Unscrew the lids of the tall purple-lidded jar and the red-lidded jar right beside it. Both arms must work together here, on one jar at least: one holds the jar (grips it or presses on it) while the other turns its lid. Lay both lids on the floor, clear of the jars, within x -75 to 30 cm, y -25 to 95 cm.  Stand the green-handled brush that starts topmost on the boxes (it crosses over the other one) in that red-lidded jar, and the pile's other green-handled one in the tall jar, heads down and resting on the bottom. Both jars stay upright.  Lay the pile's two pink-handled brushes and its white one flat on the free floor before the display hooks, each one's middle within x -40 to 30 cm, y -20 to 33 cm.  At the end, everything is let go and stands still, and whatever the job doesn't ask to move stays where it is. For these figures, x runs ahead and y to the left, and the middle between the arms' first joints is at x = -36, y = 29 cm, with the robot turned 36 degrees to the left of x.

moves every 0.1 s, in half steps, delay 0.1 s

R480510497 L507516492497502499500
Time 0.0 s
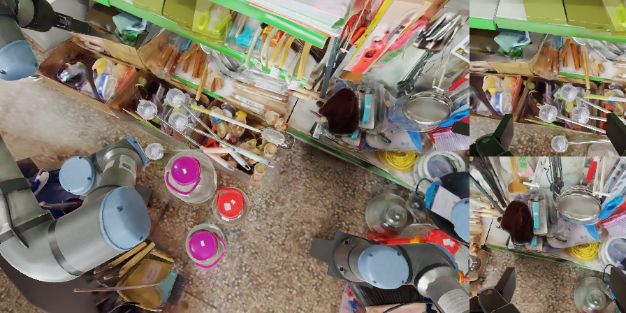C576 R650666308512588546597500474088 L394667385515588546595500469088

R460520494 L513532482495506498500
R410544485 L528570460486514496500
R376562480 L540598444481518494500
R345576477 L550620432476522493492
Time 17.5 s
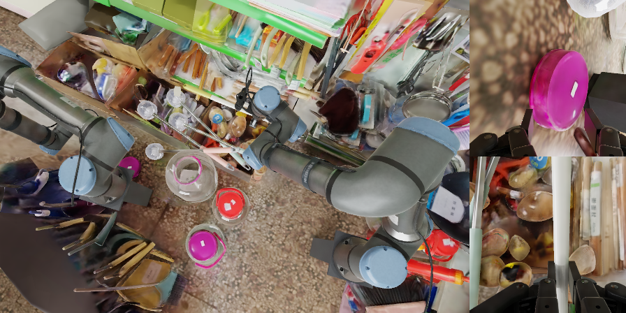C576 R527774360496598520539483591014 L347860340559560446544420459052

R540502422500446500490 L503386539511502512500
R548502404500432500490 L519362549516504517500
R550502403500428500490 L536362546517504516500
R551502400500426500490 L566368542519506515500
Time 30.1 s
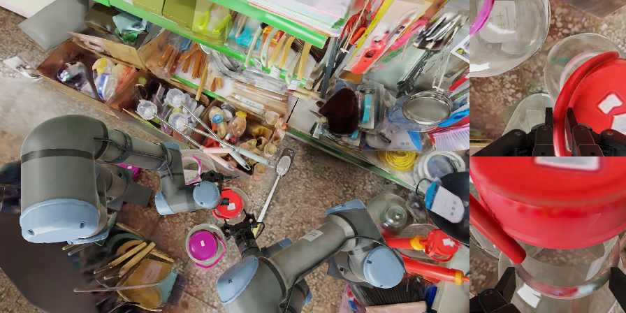C576 R503813262471564571592500538087 L477786270500600500600500494014

R506484481 L391480420
L394490409
L411492407
R499488512498494496500 L446496400
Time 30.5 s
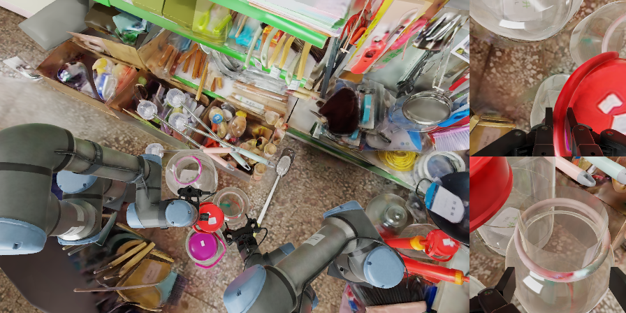C576 R504811260471564571592500538087 L459784254500600500600500494014

R499474523495488496500 L467500393
R497442554494476492500 L502504385
R494420574490466490500 L518508381
R494402594490458485500 L547512377
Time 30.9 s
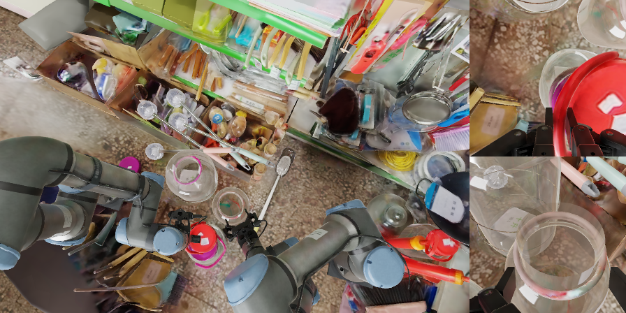C576 R503802268465568564587498550087 L457784234500600500600500494014

R494400594487456484500 L557514374
R494404599489456483500 L570516372
R490408600487456484500 L569516370
R487424607488456486500 L570516372
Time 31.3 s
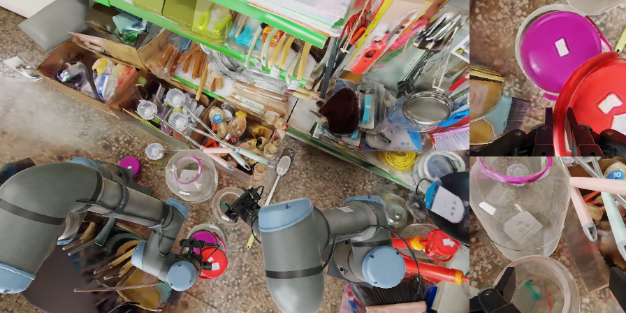C576 R502785286457577547569494573087 L469787210500600500600500494014

R486434610488456486500 L570516372
R484458618488454486483 L565526381
R482470623487454484483 L562536387
R478492632488456486469 L553554408
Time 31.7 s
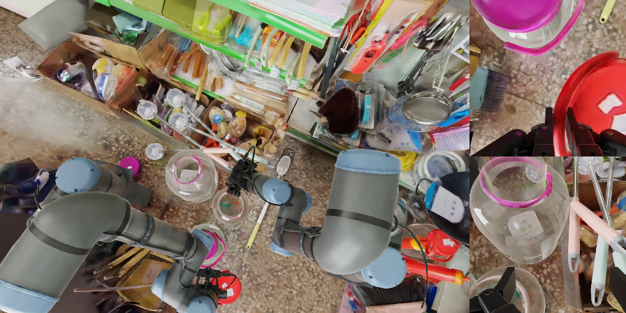C576 R499776307454585527544496590073 L482791187500600500600500494014

R477504635490456485483 L550566419
R474528621491462487476 L539586441
R472544604491466487488 L534598450
R468562563494480492490 L526620472
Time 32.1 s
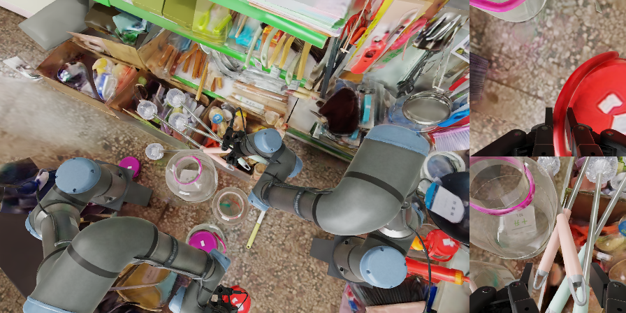C576 R494780329457590510520499598047 L490805175500600500600500494014

R466570534496490497500 L521632484
R474558507 L516644496
R480540504 L515648499
R491516500 L514650501
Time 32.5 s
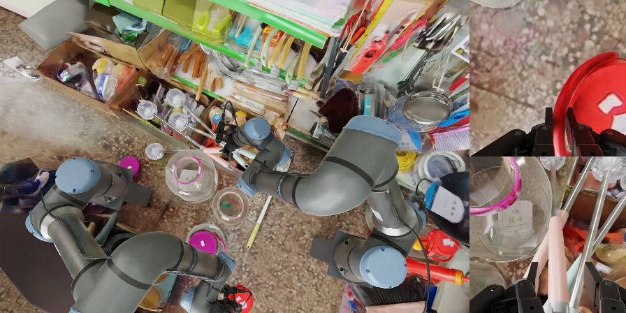C576 R490790334458590506516500599046 L494831172500600500600500494014

R496508500 L513650502
L511636503
L508624502
L504594503
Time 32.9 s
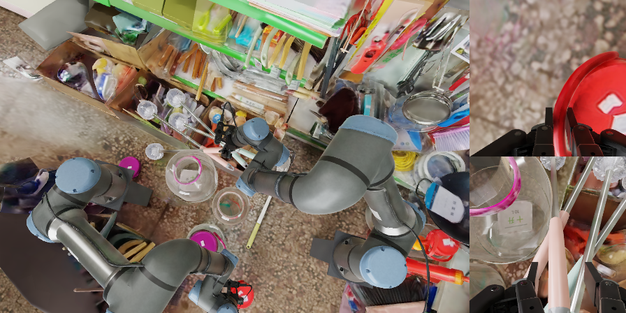C576 R489791334458590506516500599046 L496856173500600500600500494014

L501576502
L498546501
L500532500
L500512500500500500520
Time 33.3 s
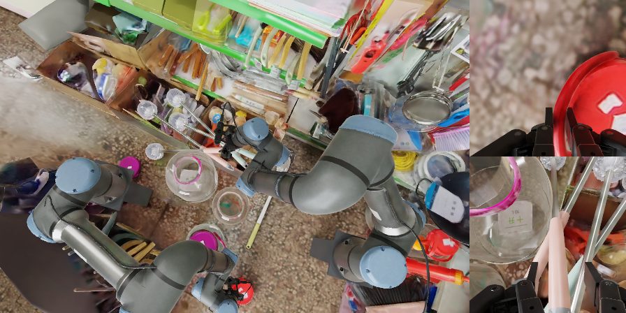C576 R489791333458590506516500599046 L496867173500600500600500494014

L500504500500500500520
L500500500500500500520
L498500501500500500511
hold
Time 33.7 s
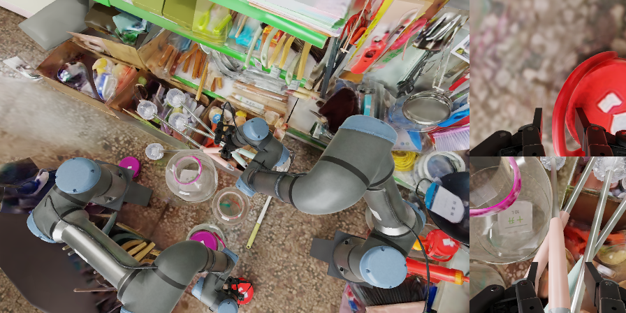C576 R489791334458590506516500599046 L496867173500600500600500494034

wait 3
R494512501 L500480500
R488524502 L500462500
R481542503 L502416499
R477550503 L502384499
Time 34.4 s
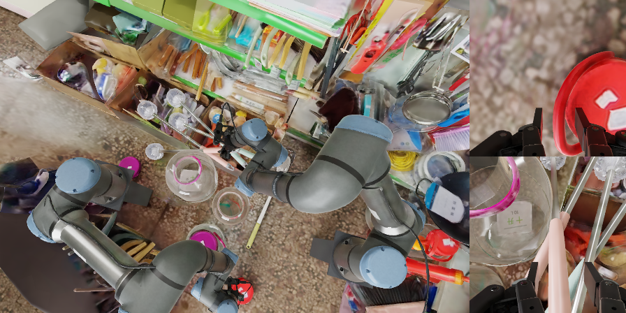C576 R487794334458590506516500599046 L496861173500600500600500494034

R474556503 L497354504
R474554503 L491352509
R477554503 L483352518
R477554503500502500500 L477354526
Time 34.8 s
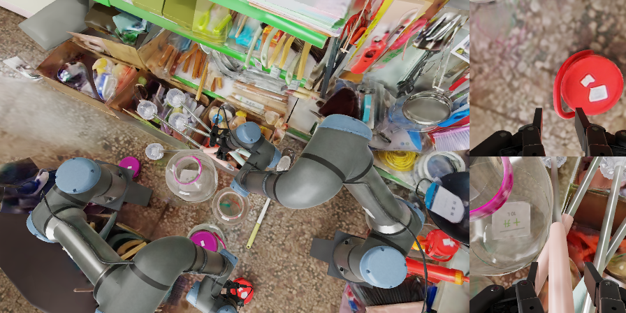C576 R482805335458590506516500599046 L494834174500600500600500494034

R481542503 L471356531500500500507
R485530501 L469356535500500500507
R494514501500500500460 L465358537500500500509
R497508499500500500460 L466358539
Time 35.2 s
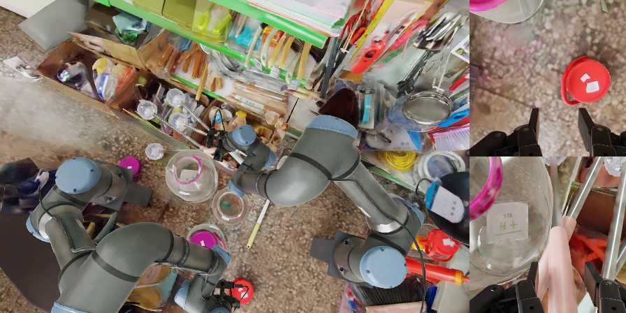C576 R479811335458590507517500599046 L489808181500600500600500494041

R500500500500500500460 L468370533500500500505
R500500500500500500470 L471382531
R500500500500500500478 L479420520
R500500500500500500478 L486446517
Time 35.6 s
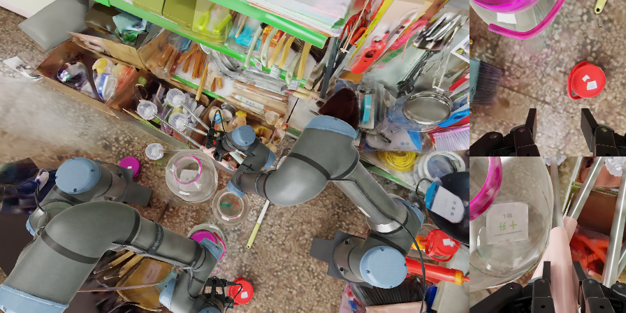C576 R479811335458590507517500599022 L483786186500600500600500494046

R489488501500500500478 L494478506
R480474504 L497490504
R450438509
R430412513
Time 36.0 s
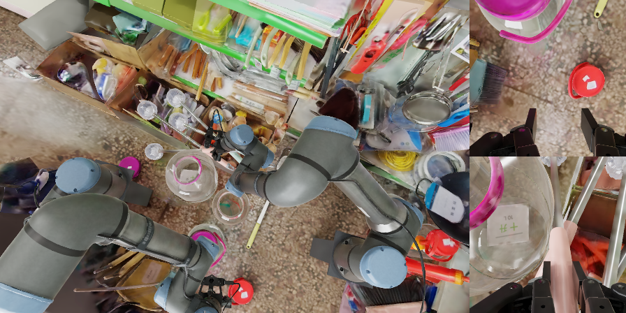C576 R476807335458591507517500599022 L482784187500600500600500494046

R417392515
R423390517502500504490
R453382514502500508490
R482380512502500512490
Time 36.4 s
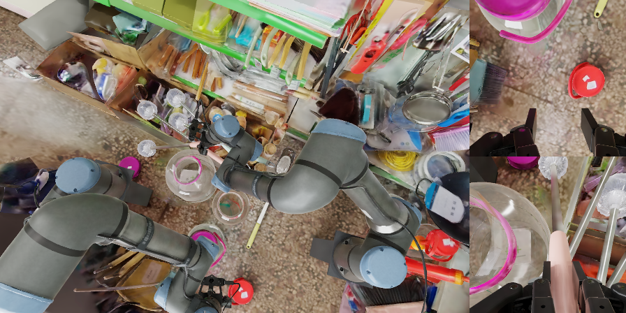C576 R462788338457590507517500599022 L482784187500600500600500494046

R525376509502500517490
R550376509504500520490
R564372504504500525490
R562370501505500527490
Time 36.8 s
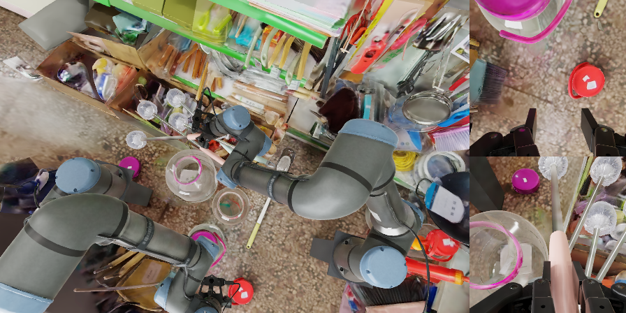C576 R469766339446584509517500599022 L482784187500600500600500494046

R559368496505500527490
R560368493505500527490
R554370491505500527490
R551374493505500527490
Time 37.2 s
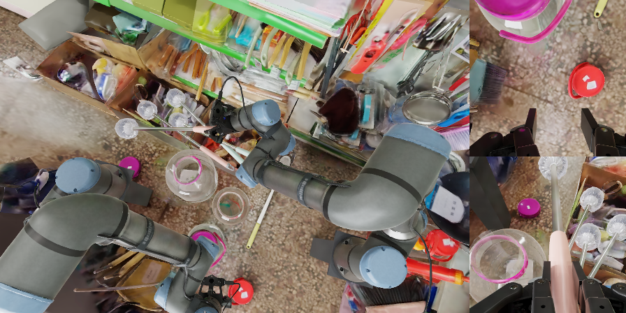C576 R480742338433573511517500599022 L482784187500600500600500494046

R537404494504500520490
R527432495501500515490
R512470498
R506484499
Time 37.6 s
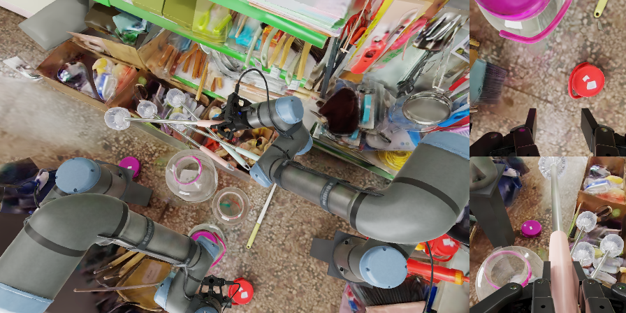C576 R485729337425565512517500599022 L482784187500600500600500494046

hold
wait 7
R517498493500498500490
R533494485500494500490
R573486463502488499490
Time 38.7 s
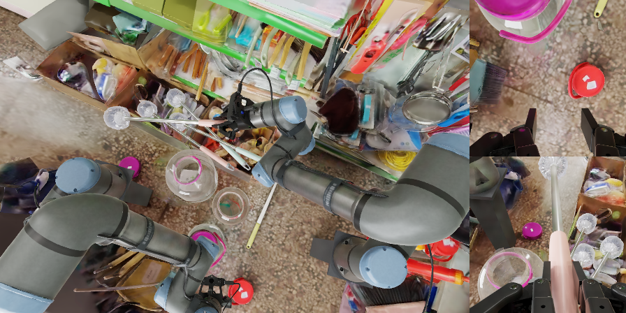C576 R488728336425565511516500599022 L482784187500600500600500494046

R603482447500484500490
R629476435500482500490
R631476436500480500490
R632476434502478499490
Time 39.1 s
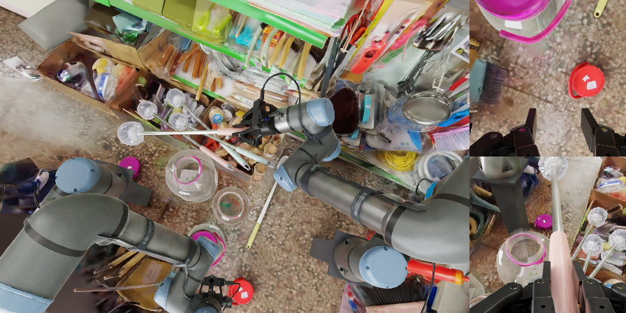C576 R509724325424565503505500600022 L482784187500600500600500494046

R634480433500478500490
R633486431501476497490
R633492431501472497490
R633500431503468494490
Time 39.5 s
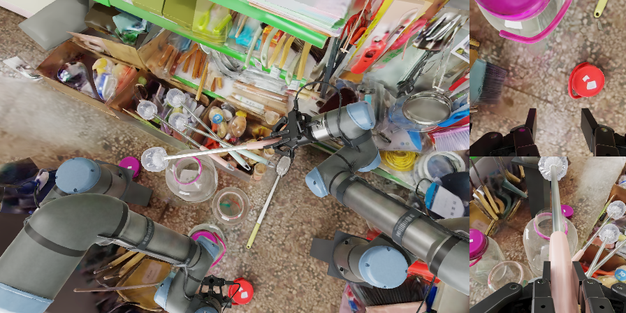C576 R534721313426566492489500599022 L482784187500600500600500494046

R635506430502466492490
R629520428503460489490
R627530427502458490490
R614550430502456492490
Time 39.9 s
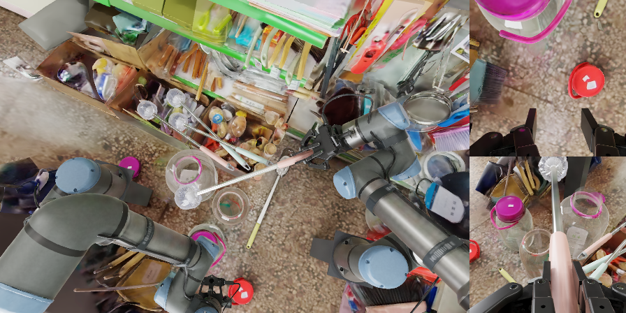C576 R558724299434571475465500594022 L482784187500600500600500494046

R606560432503458494490
R593582432503458496490
R587592430503458496490
R577608432501458497490
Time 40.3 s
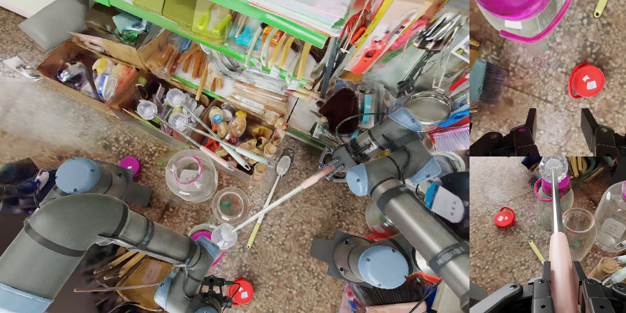C576 R576738287445573460441499581022 L482784187500600500600500494046

R572614432499458498490
R565622435497462499490
R559624441498464501490
R550628453498468501490
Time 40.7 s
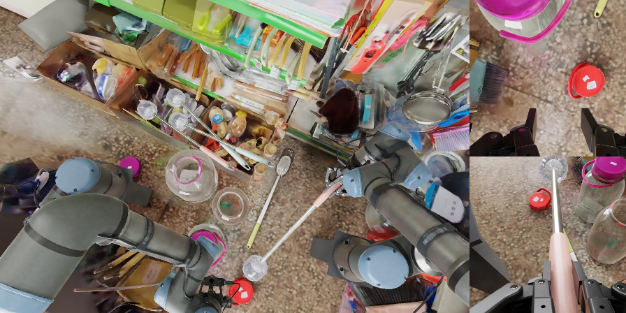C576 R588759275457574448423500564022 L482784187500600500600500494046

R543630461496472502490
R532632476494478501490
R525632484494482501490
R518634495493484504490
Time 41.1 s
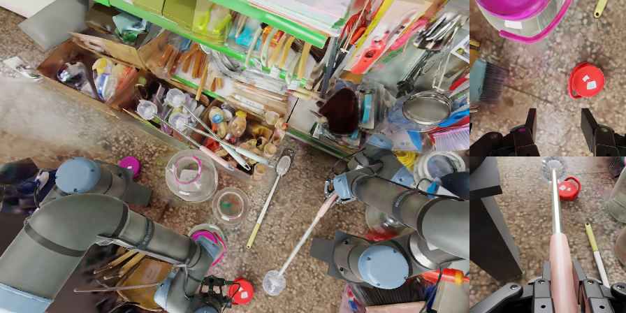C576 R595783270464572440414500551022 L482784187500600500600500494046

R514634501493486504490
R514634506495488503490
R515634508498490501490
R517628518507494496490
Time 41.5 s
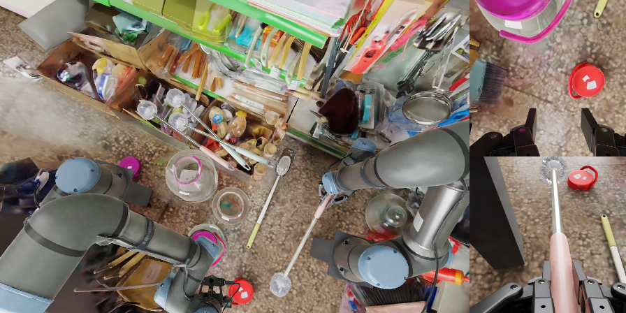C576 R598808271468569436410500544022 L482784187500600500600500494046

R517624527516496491490
R518618533523498488490
R518616533523498488490
R517614532521500489490
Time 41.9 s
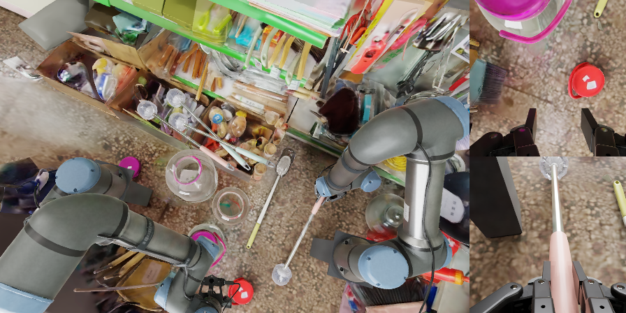C576 R601830277473579445410499543023 L482784187500600500600500494046

R517612527521500489490
R513606520518500491490
R510602515516500491490
R507600512512500493490
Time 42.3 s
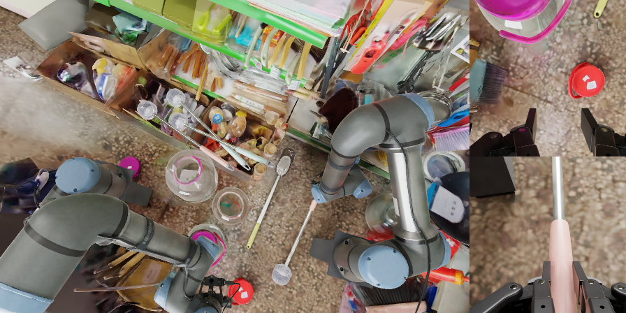C576 R603849282478587455410500543023 L482784187500600500600500494046

R506600508512500493490
R506590506511500494490
R506580503509500495490
R504556503504498495490
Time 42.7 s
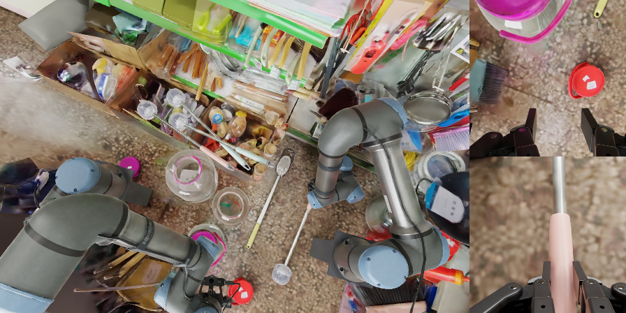C576 R604865284481590462410499543023 L482784187500600500600500494046

R503538501503498496490
R502518499501500497524
R503508496502500499524
R501502497500500500524
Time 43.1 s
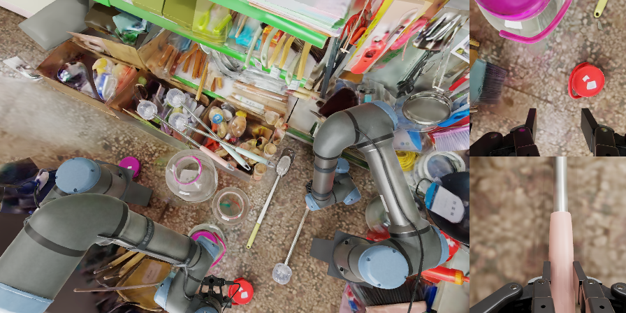C576 R604870284482591463410500543029 L482784187500600500600500494046

R502502495500500500517
R502504495
R501504497
hold
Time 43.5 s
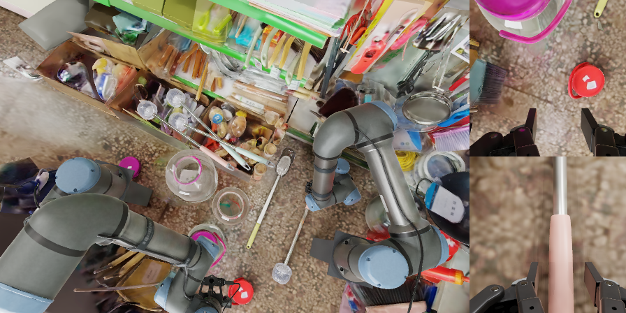C576 R604870284482591464410500543046 L482784187500600500600500494046

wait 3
R501482502
R501462502
R499416507
R497386511500502500500
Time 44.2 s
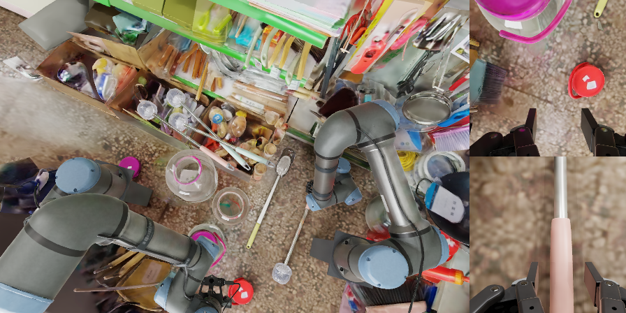C576 R604864284482591463410500543046 L482784187500600500600500494046

R478364519499512498500
R464362522498522496500
R444364528498530496500
R438364529498532496500
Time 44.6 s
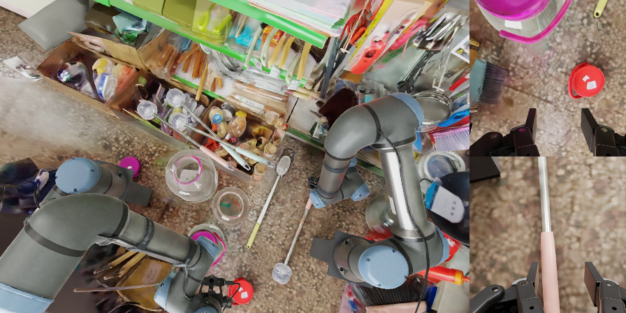C576 R599839288480591464415502553046 L482784187500600500600500494046

R434368529498534496500
R434366529498534496500
R434370529498534496500
R430372531497534495500
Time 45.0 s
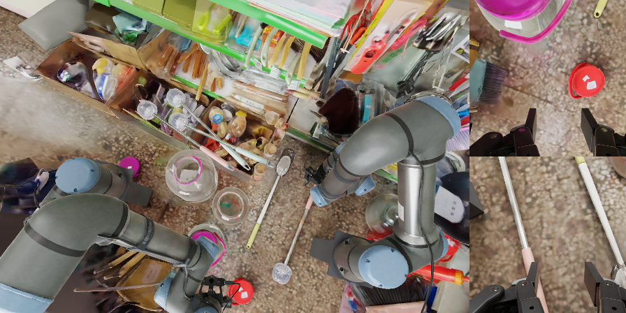C576 R587815293475591468429505570046 L482784187500600500600500494046

R425386533497534495500
R418396537497534495500
R407416543498534496500
R400428547498536496500
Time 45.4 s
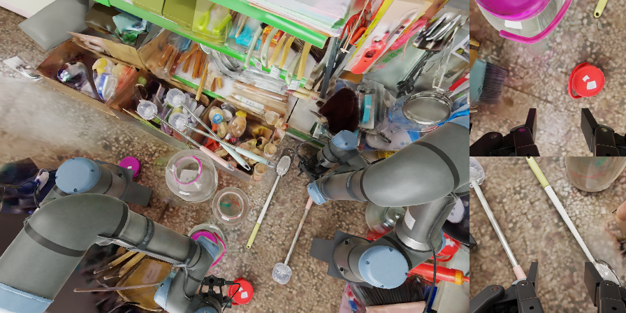C576 R572796299471592472446509584046 L482784187500600500600500494046

R390448552496536497500
R383460556496534497500
R374480561498534496500
R369492561497534495500
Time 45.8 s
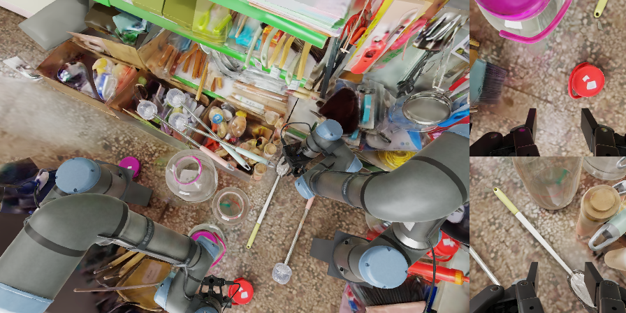C576 R551788310468592477467512594046 L482784187500600500600500494046

R367500565497534495500
R367498565497534495500
R368500562497534495500
R366500563497534495500
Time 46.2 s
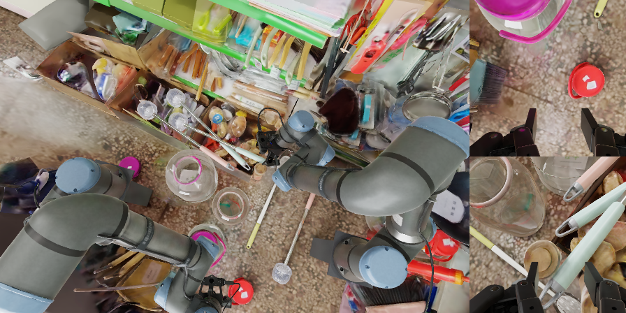C576 R526788322466593483489514598046 L482784187500600500600500494046

R366502563496534497500
R367502565496536497500
R366502563497536495500
R366502563497534495500
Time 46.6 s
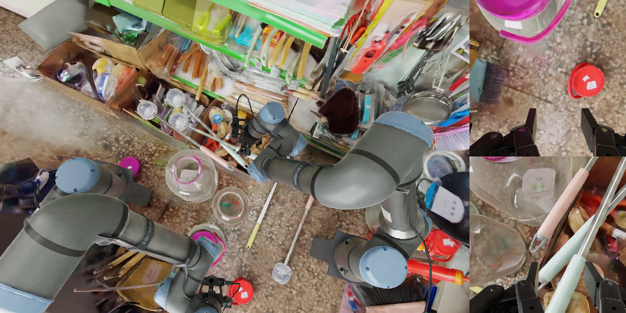C576 R502788334465593489511516598046 L482784187500600500600500494046

R368508562497534495500
R371514560495534496500
R372526557497534495500
R374534556497534495500
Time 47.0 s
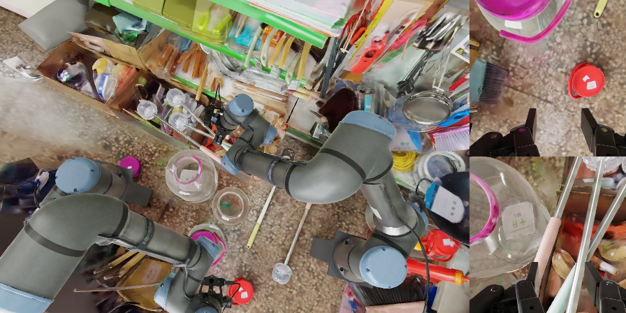C576 R477790345466594494533517593046 L482784187500600500600500494046

R377552555497534495492
R381562553495534496492
R394578543498530496489
R402584537498528496500
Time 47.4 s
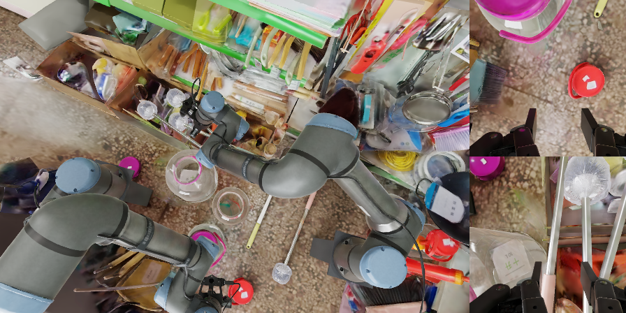C576 R455801355468595500552518583038 L482784187500600500600500494046

R432588521499516498500
R452586512499508498500
R478564501
R482542501
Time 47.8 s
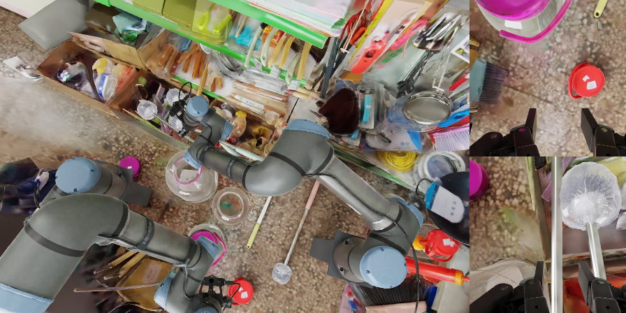C576 R445816359470595502559517579035 L482784187500600500600500494046

R495518498
R496508500
hold
hold
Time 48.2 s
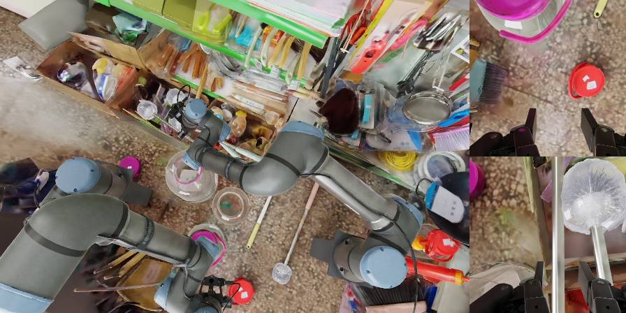C576 R444818358470595502559517579035 L482784187500600500600500494046

R497508499
R493516499
R489528501
R487534500
R488538499500502500500
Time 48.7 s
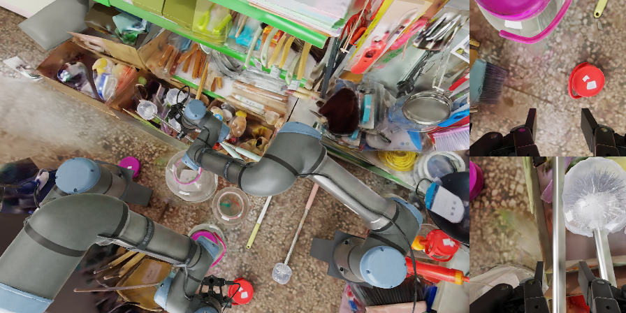C576 R443823359470595502559517579035 L482784187500600500600500494046

R487536500
R489528501
R491522500
R497512499500500500464
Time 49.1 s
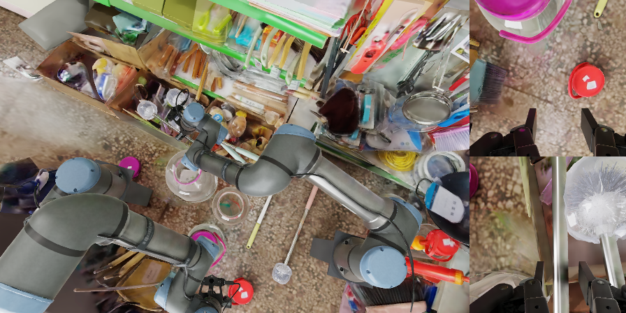C576 R441828359470595502559517579035 L482784187500600500600500494046

R499506498500500500464
R500500500500500500465
R500500500500500500481
R500500500500500500485
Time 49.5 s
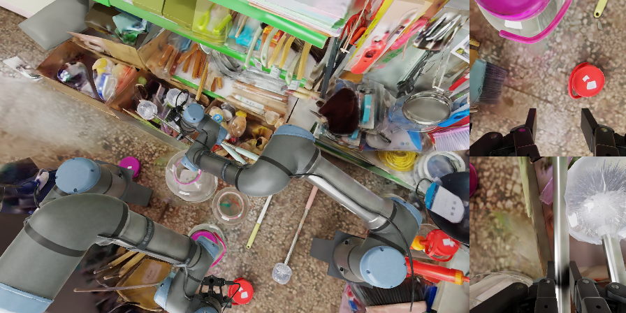C576 R441829359470595502559517579015 L482784187500600500600500494046

R500500500500500500485
R500482500500500500485
R500464500
R502418499
R500382500
R505356497
